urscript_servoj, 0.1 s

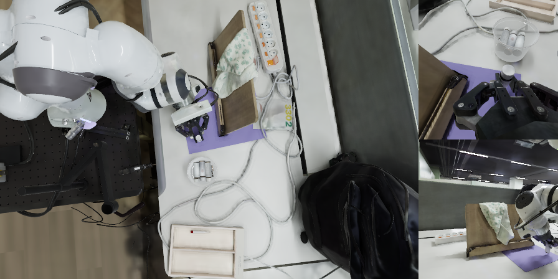R joints -23 26 15 -146 -106 130 -15, 409 -180 57, 20 -72 -67, -96 -27 0, 23. Camera 435 -314 1084, 1 12 -99, 99 -12 0
servoj([-0.4041, 0.4454, 0.2599, -2.5416, -1.8567, 2.2672, -0.2596])
rq_move(188)

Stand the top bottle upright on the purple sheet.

servoj([-0.3990, 0.4507, 0.2612, -2.5379, -1.8536, 2.2663, -0.2556])
rq_move(255)
